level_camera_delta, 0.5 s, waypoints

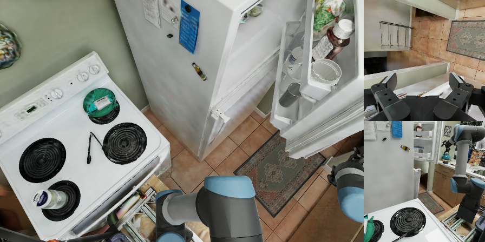R 564 694 156, 55 65 52, -41 75 -51, 85. Camera 1099, 0 92 40, 100 0 0

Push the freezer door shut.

R536514528506496505501
